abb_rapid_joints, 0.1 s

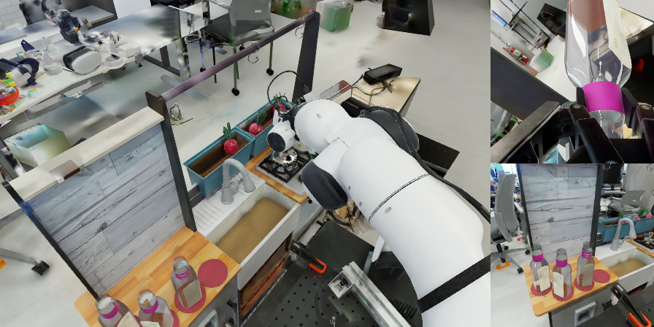R joints -21 83 -34 -52 -85 147 4, 639 -633 202, 18 -96 -21, -72 2 -70, 39. Camera 153 295 919, 48 -52 -71, -74 -68 0
MoveAbsJ [-20.6,83.2,-33.8,-51.7,-84.8,146.6,4.3], vmax, fine, tool0;
g_MoveTo 38.9;

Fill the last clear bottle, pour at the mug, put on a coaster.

MoveAbsJ [-21.2,82.6,-32.8,-52.1,-83.9,147.2,3.2], vmax, fine, tool0;
g_MoveTo 0.0;
